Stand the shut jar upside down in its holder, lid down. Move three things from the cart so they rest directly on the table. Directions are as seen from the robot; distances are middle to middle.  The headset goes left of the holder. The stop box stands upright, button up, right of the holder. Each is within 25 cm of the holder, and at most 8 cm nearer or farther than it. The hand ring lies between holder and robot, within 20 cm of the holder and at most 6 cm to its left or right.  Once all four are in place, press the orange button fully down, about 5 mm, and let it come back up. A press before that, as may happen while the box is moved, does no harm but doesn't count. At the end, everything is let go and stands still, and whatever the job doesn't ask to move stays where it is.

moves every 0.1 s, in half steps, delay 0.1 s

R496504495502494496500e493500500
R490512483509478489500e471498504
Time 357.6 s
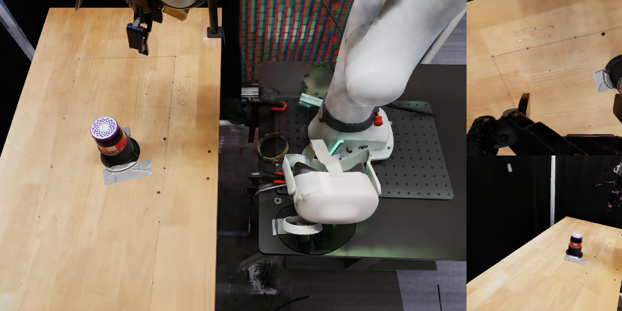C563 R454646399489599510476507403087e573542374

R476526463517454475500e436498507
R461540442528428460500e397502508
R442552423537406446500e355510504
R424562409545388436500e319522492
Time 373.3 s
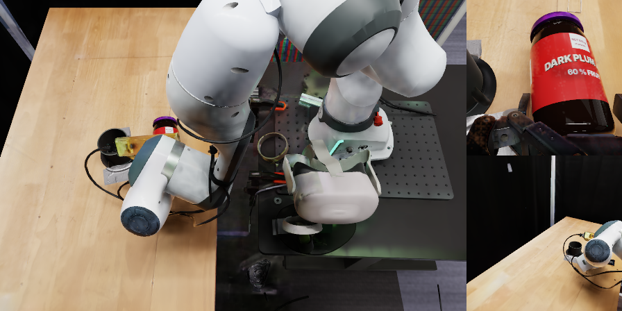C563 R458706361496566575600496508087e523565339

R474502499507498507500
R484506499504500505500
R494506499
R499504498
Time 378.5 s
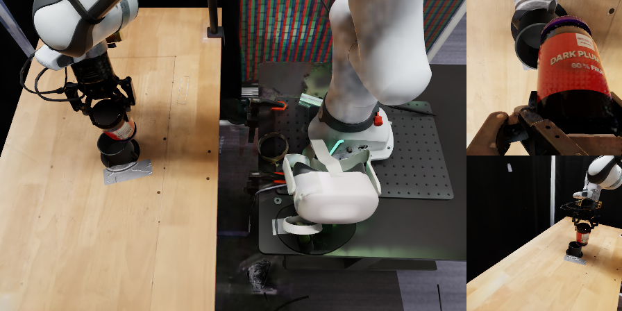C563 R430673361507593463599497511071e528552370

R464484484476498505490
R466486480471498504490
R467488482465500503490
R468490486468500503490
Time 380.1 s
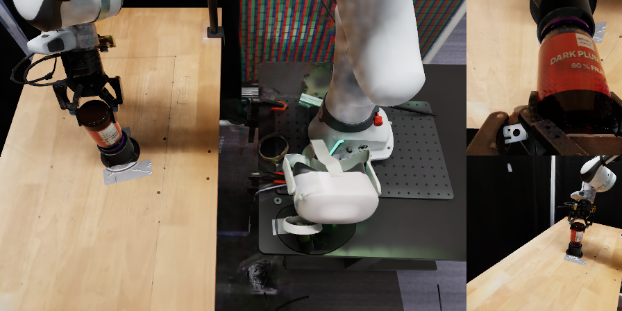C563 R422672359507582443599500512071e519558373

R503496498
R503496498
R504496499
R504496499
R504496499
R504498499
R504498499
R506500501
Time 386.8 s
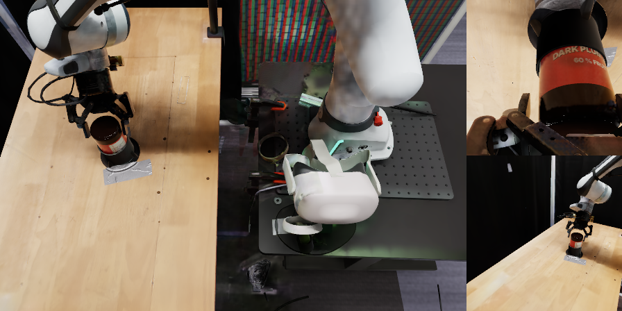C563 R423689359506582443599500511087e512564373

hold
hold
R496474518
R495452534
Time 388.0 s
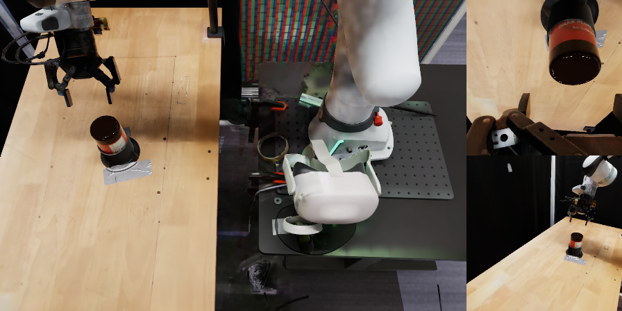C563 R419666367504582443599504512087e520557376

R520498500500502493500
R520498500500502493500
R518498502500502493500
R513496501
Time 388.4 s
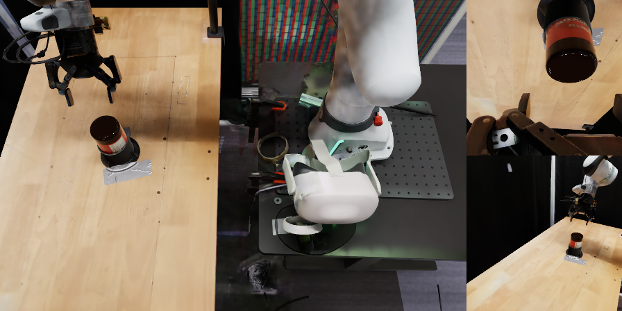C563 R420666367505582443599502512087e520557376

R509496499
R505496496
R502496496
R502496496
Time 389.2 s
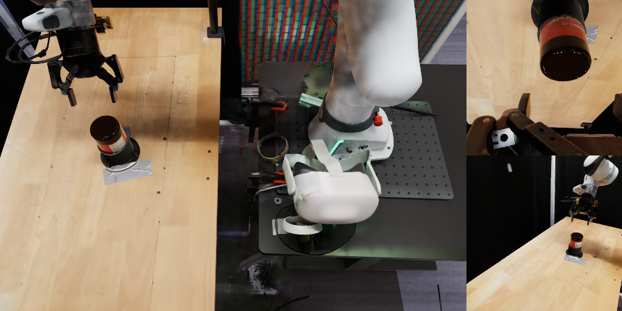C563 R422665366507582443599500511087e521557376

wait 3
R500500497e500500500
R506498491500502497500e504498499
R515494479500504493500e509494499
R527490466498508487500e516490498
R540484449496512481500e525484497
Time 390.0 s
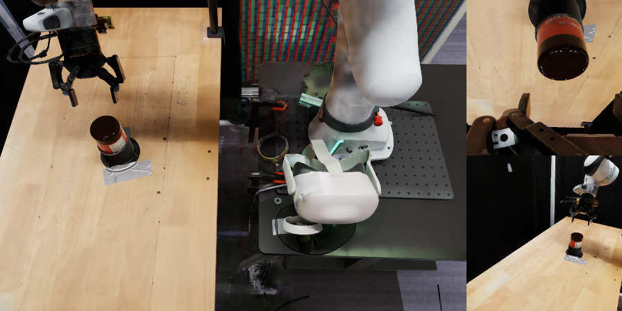C563 R423665366507582443599498510087e522556376

R555478436494514475500e532480497
R568472426495518469500e539476496
R580468420495520466500e549472496
R591466414496522461500e555470497
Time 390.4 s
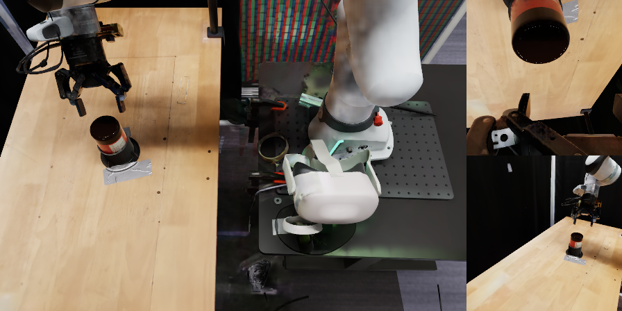C563 R430663357513579440599485503087e525554375

R603464411498522457500e562468497
R614462408503524453500e568468498
R624462408506524451500e572468497
R633462411510524449500e578468498
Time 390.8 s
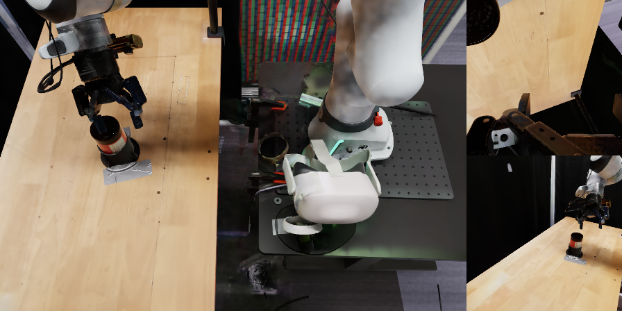C563 R444658344524575438593464492087e533550374

R644462416513524446500e583468499
R650464421519526444500e586470500
R654466430523526444500e590474502
R659470437527524446500e593476502
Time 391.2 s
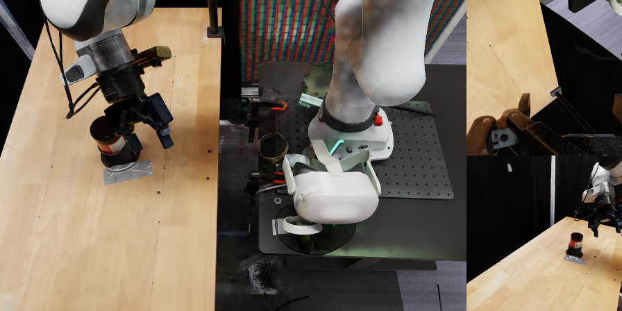C563 R465654330538570439577440479087e543546374

R661472446533524447500e594480504
R660476456536524447500e596482503
R659480464540524449500e596486503
R654486475542522452500e595490505
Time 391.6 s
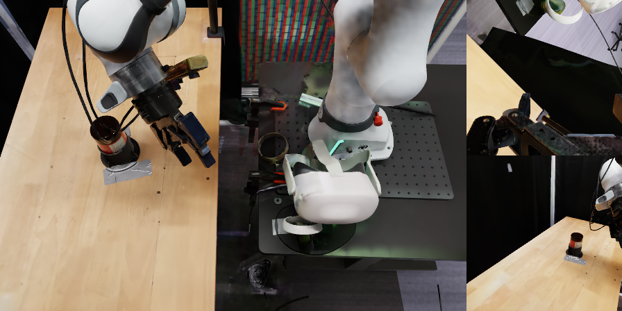C563 R489651321552566445554425461087e555543374

R650490485544522456500e593494506
R643494493547522459500e592498508
R636496500547520463500e591500506
R627498505548520468500e588502506
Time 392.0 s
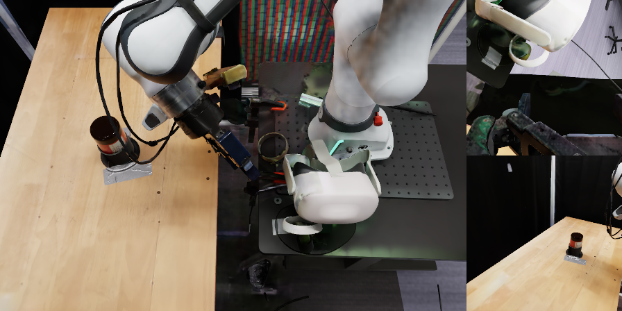C563 R512650319563563454531426440087e566542374

R617500509549518472500e584506506
R605500513547518476500e579508507
R595502515544516478500e572508507
R581502516539514482500e564510506
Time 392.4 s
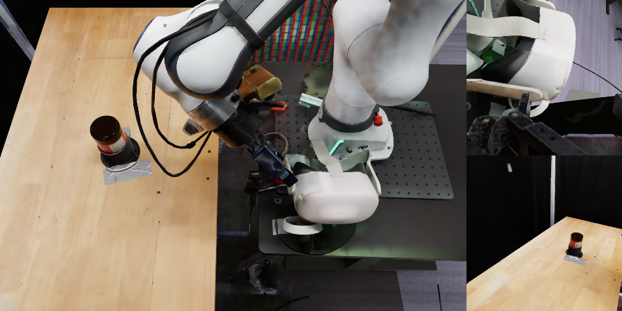C563 R530652320570562464514439422087e576542375

R568502515534512485500e555510505
R554500513529512489500e547508503
R539498509524510492500e538508502
R524494505516506495500e528506502
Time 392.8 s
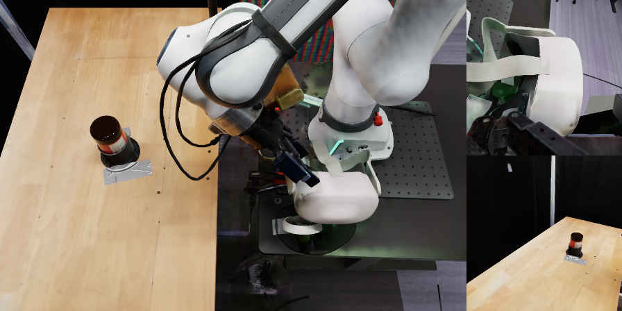C563 R540654323573561470504451413087e583543376

R511492502510504497500e519504499
R502490499507502500500
R498490497
R496488495
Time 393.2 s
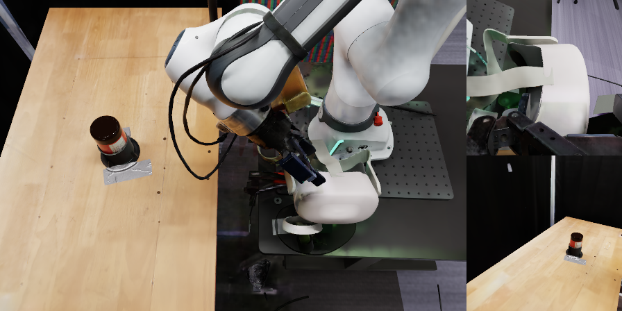C563 R543654324574561471502456410087e585544377

R496488495
R495490496
R492490496
R492492496
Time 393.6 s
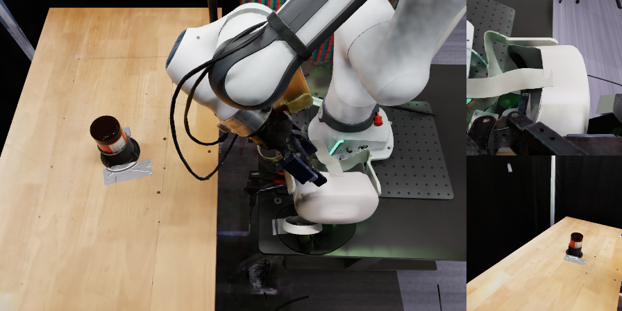C563 R544654323573562472502457410087e586544377

R492494496
R493496497
R496498498
hold
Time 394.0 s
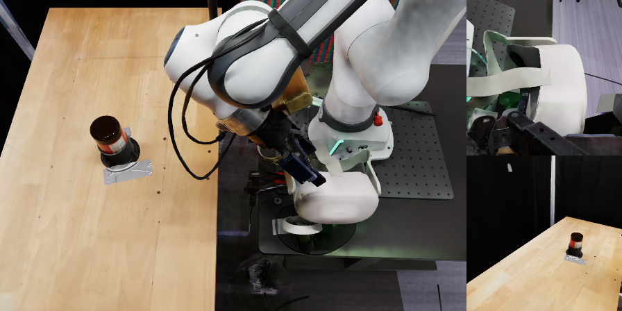C563 R543652323573562472502457410087e587544376

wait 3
R518520494496500498500
R537536490495500496500
R549546486
R554554483
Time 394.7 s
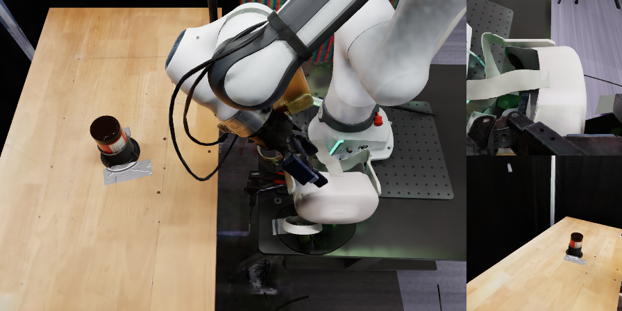C563 R545653323574561472501457410087e587544376

R548556485495500504500
R542554487496500505500
R530544493496500508500
R524540495496500508500
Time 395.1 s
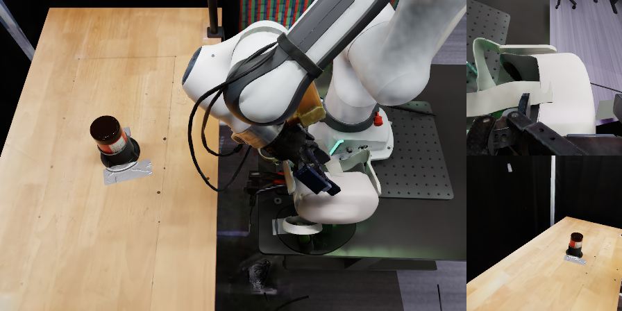C563 R551659321576559472500457410087e587544376

R520536498496500508500
R518534497496500508500
R519532499496500508500
R517532500497500507500
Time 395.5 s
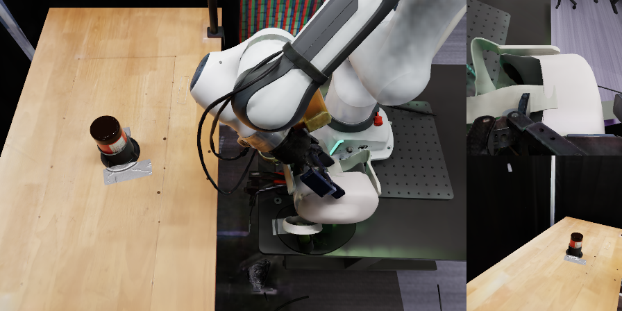C563 R554661320576559471500456410087e587544376

R517532500497500507500
R516530498496500508500e517504500
R515530497496500508500e519504499
R512526499497500510500
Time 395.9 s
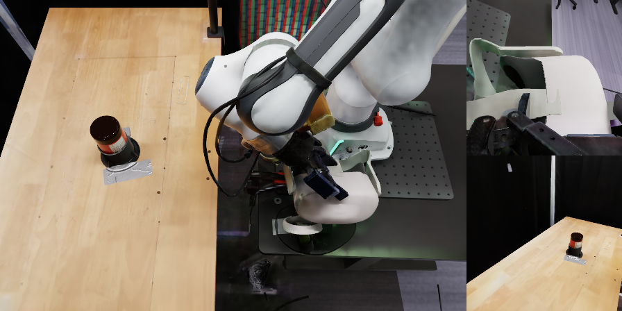C563 R556663320576559472500456410087e587544375

R506522501499502508500
R501520504497502510500
R498518504496504508500
R498518504496504508500
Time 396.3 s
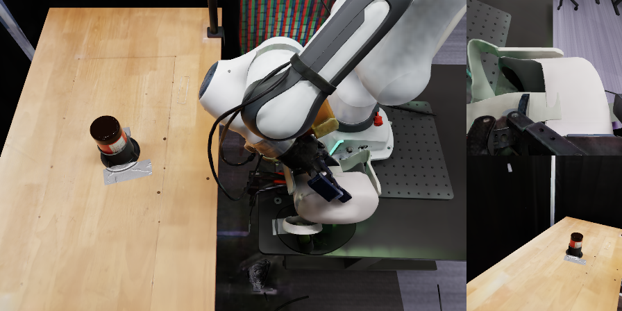C563 R557664320576559472501456410087e587544375

R498518504496502508500
R501514504497502507500
R500510503499502506500
R500508500
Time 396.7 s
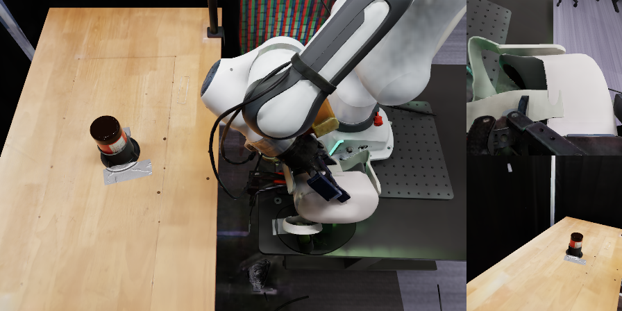C563 R557666320575560471501456410087e588545375

R499504498
R499502496
R501500494
R501500494
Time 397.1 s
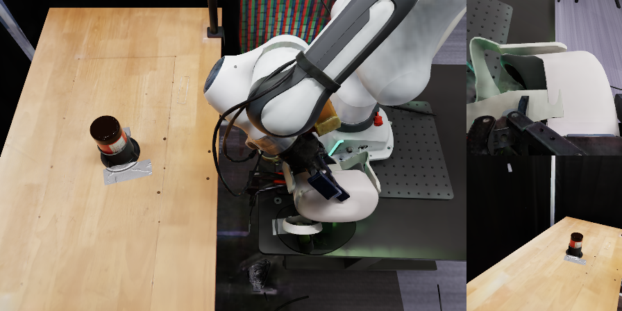C563 R557666321573561471501456410087e590545375

R501500494
R501500494
R501500494
R501500494
R501500494
R493494497
R487488502
R487488502
R487490502
R487488502
R487488502
R487488502
R487488502
R487488502
R487488502
R487490502
R487488502
R487488502
R487490502
R487488502
R480480500
R476474495
R479472498
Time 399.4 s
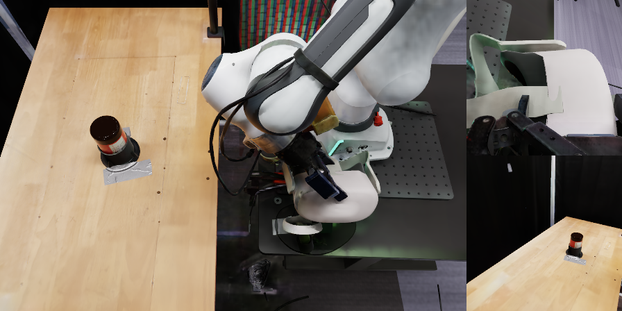C563 R555665320572562470501455411087e590545375

R484472502
R495480506503496493500
R506486508504498492500
R514492509504496492500
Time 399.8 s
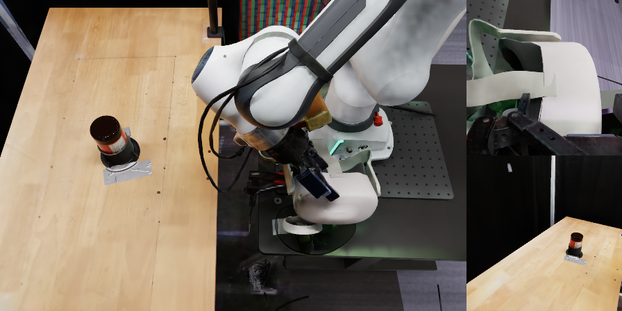C563 R550662319571563468502453412087e590545375

R518496512506496491500
R518496512506496491500
R518496512506496491500
R516496508504498492500
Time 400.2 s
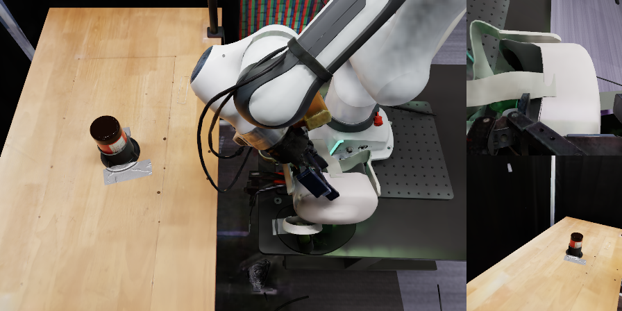C563 R551662320572563469502454411087e590545375

R509498506504500495500
R504498502
hold
hold
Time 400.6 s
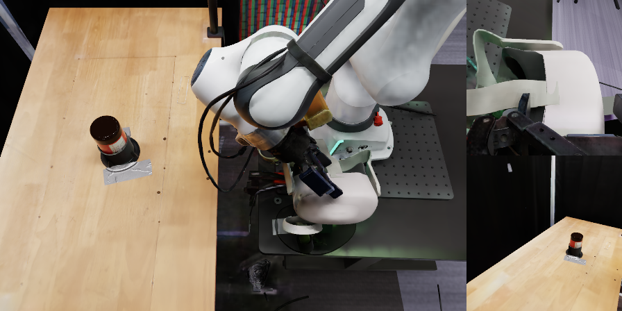C563 R552661320573561471502455411087e589545375

hold
R505508496502502499500
R509514496504502499500
R514518495
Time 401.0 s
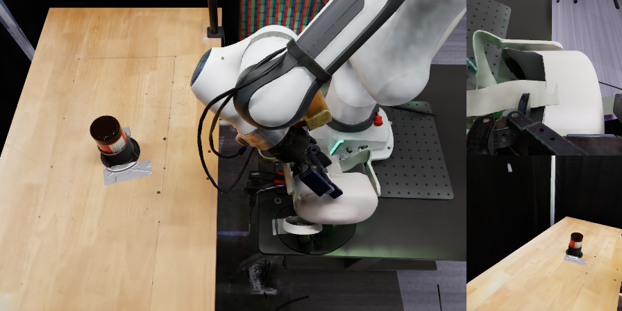C563 R552661320574561471501456410087e589545375

R516522495
R519526499
R520528500
R519530499
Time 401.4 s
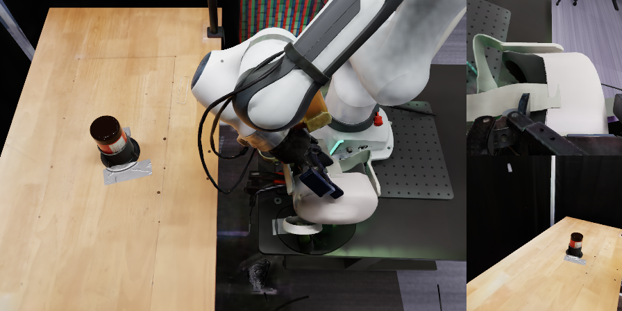C563 R553662321575560471500457410087e588544375

R518530497
R517530493
R516530488499502506500
R513526488499502506500
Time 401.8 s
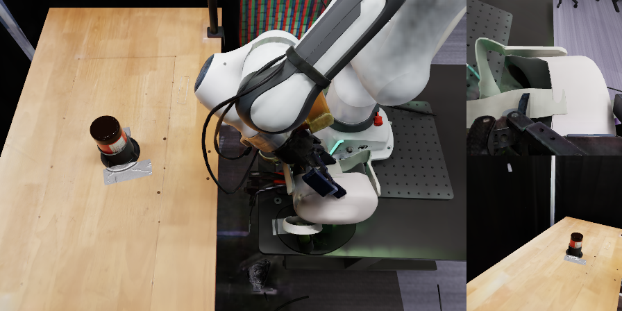C563 R555663321575559472499458409087e588544375

R510524490499502506500
R507522493497502507500
R506522491499502508500
R506522491499502508500
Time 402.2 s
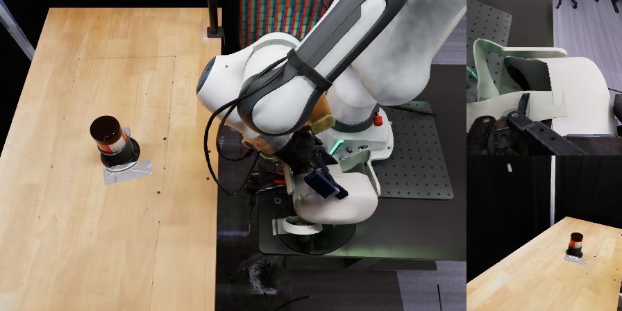C563 R556664321576559472499458409087e588544375

R506518495499500506500
R504512499
R501506502e513504493
Re513504493
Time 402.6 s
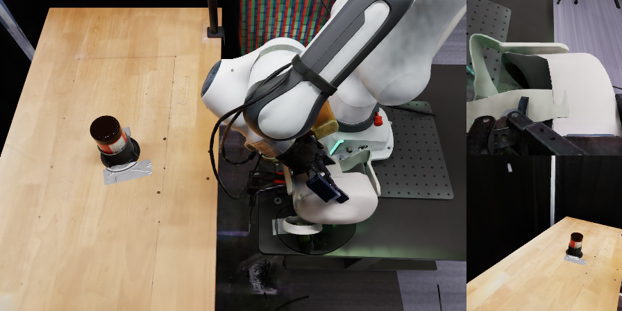C563 R557666320574560471499458409087e588544375

hold
R497498502
R495496504
R497496502
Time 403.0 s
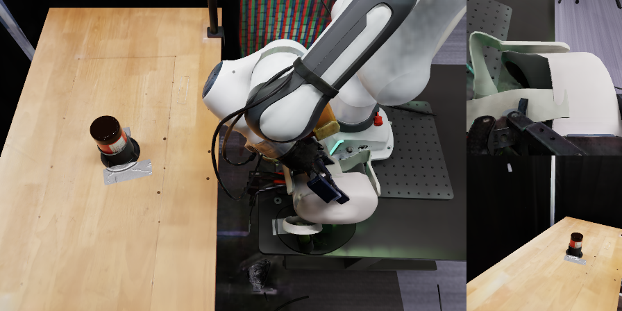C563 R557667320574561471500457410087e588545374

R500496503
R501496502
R503496500
R503496500
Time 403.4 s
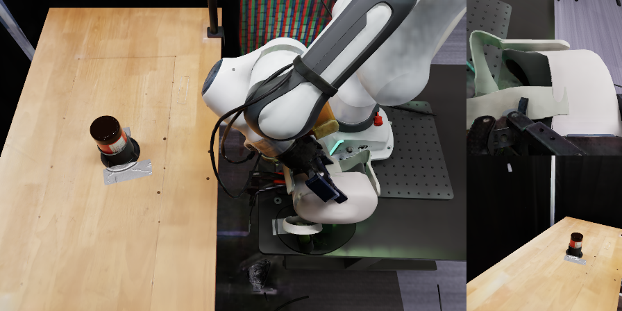C563 R556667320573562471500457410087e589545374

R503496500
R504496499
R503496500499500498460
R503498500500500500460
R501498502500500500460
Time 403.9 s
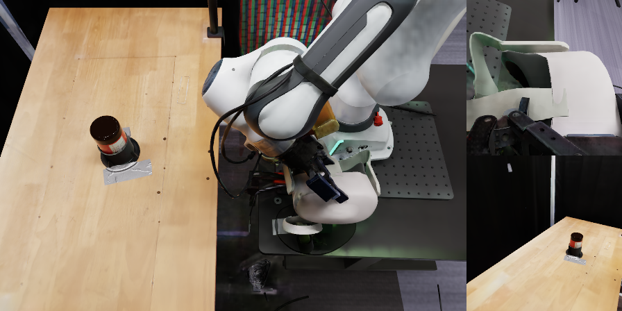C563 R556667320574561471500457410086e589545374

R501498502500500500460
R501498502500500500460
hold
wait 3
R500496500
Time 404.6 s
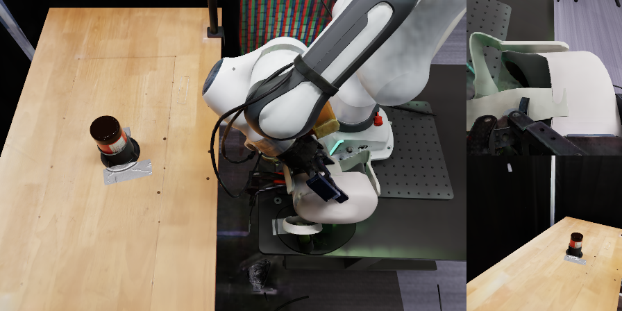C563 R557667320573561471500457410086e590545374

R500494500
R493472500
R486450501
R478428501
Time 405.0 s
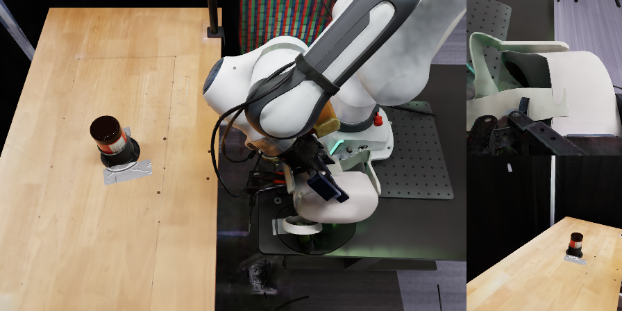C563 R557666320574561471500457410086e591545374

R469414498
R471430494
R474450492
R483470493
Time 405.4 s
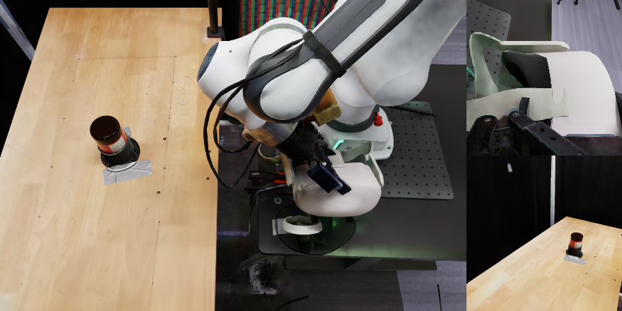C563 R555658321574561471501457410086e597547375

R485480493
R487482492
R486482491
R487484492
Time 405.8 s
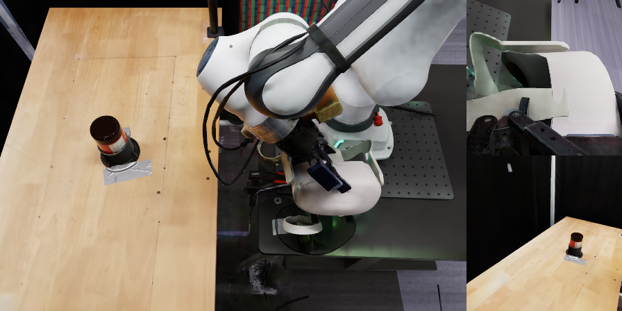C563 R555656321573562471501457410086e598548376

R490488493
R494494495
R498500497
hold
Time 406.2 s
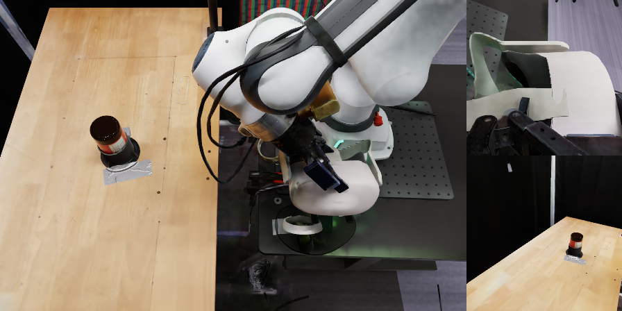C563 R553654321573562470500457410086e598548376

hold
hold
hold
hold
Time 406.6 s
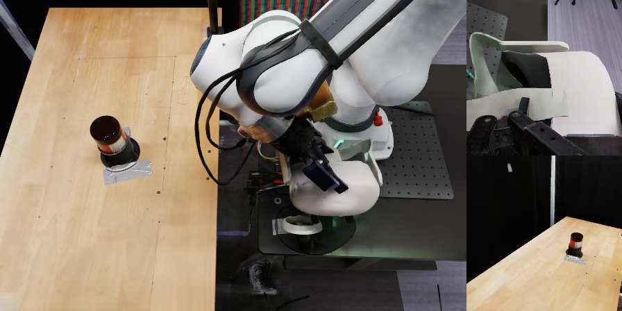C563 R553654320574561471499457410086e596547376

hold
hold
R470500497504488505490
R441498493506478508490
R420496489506470508490
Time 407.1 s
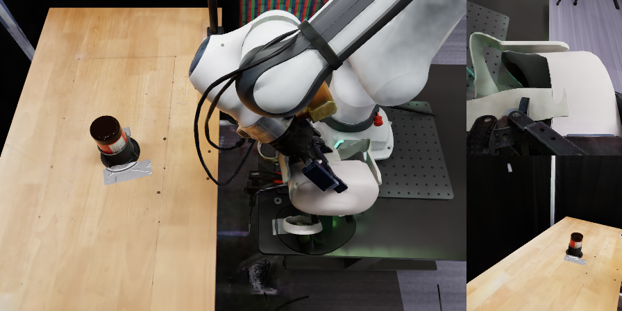C563 R552654321574562473502458409086e594546375

R404500480507466507490
R398504478507462507490
R401508475506462505490
R400510474506460505490
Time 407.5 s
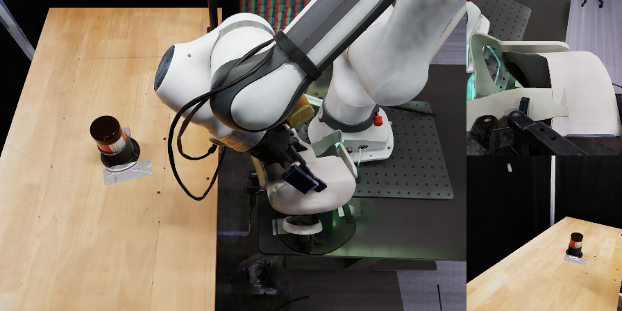C563 R539652321573567487517463409086e582543372

R397510473506460505490
R402510474506462505490
R402512474506460505490
R402514474506460505490
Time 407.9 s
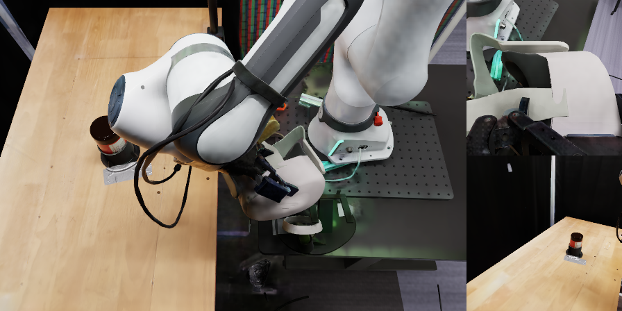C563 R525653319571570504535469411086e565542368

R409514477505460504490
R409518477505460504490
R410520478507460503490
R416520479506460501490
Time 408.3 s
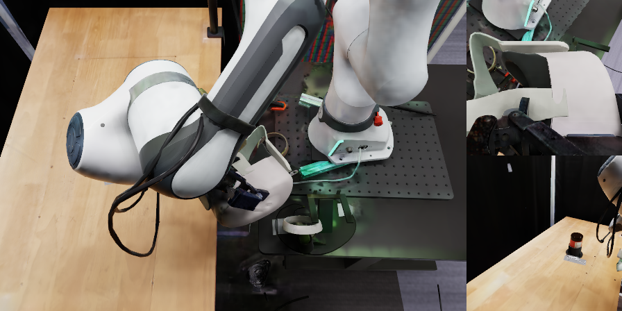C563 R510655319566573519551476418086e550545363

R416524479506460501490
R416526479506460501490
R419528480506460501490
R419530480506460501490
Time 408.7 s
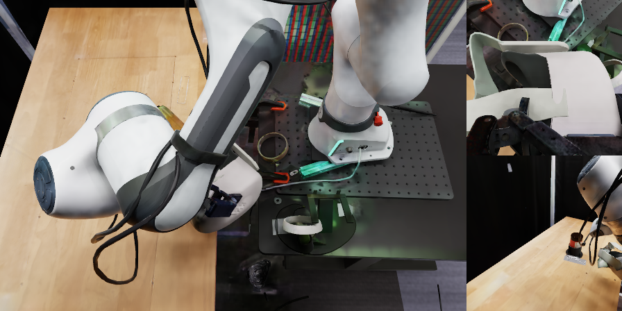C563 R496660318558574534566482427086e538549359

R419532480506458501490
R422530480506460501490
R420530479506460501490
R418530478506460501490
